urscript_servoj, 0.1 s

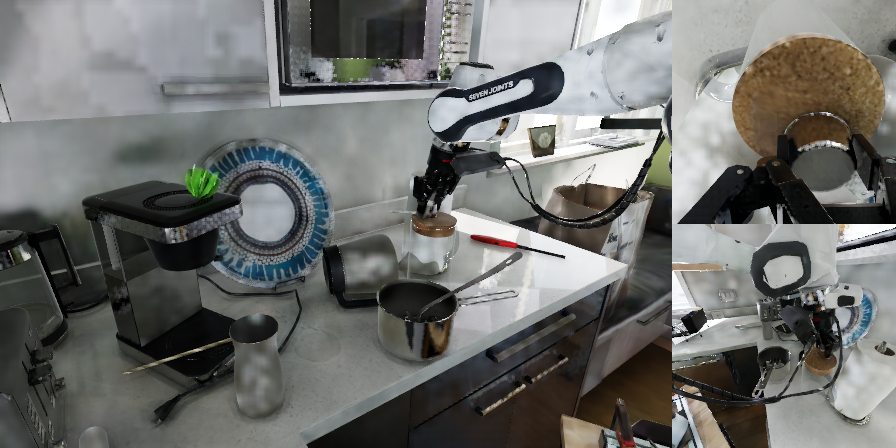R joints -19 5 -22 -103 7 124 -12, 512 -411 236, 23 -13 -96, 52 85 1, 49. Camera 321 526 559, 40 -84 -37, -90 -43 -1
servoj([-0.3350, 0.0903, -0.3754, -1.8058, 0.1155, 2.1638, -0.2162])
rq_move(113)

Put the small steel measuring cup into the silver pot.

servoj([-0.2896, 0.0162, -0.3636, -1.7986, -0.0228, 2.0811, 0.1303])
rq_move(229)
